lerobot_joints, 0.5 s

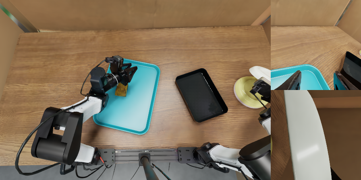R joints -58 89 40 28 -29 -96, 303 -570 187, 86 -43 -27, 22 -16 96, 14. L joints -12 97 36 48 36 -17, 399 59 167, 64 -75 -17, -65 -65 41, 40. Camera 66 36 788, 33 1 -94, -2 -100 -2
{"right_j1.pos": -57.6, "right_j2.pos": 88.6, "right_j3.pos": 40.1, "right_j4.pos": 28.5, "right_j5.pos": -29.2, "right_j6.pos": -96.5, "right_grip.pos": 15, "left_j1.pos": -12.3, "left_j2.pos": 97.5, "left_j3.pos": 36.1, "left_j4.pos": 48.3, "left_j5.pos": 36.1, "left_j6.pos": -17.0, "left_grip.pos": 42}

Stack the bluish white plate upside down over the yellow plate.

{"right_j1.pos": -60.2, "right_j2.pos": 93.2, "right_j3.pos": 38.0, "right_j4.pos": 36.1, "right_j5.pos": -31.1, "right_j6.pos": -98.0, "right_grip.pos": 0, "left_j1.pos": -11.2, "left_j2.pos": 95.3, "left_j3.pos": 35.5, "left_j4.pos": 46.7, "left_j5.pos": 36.1, "left_j6.pos": -13.8, "left_grip.pos": 43}
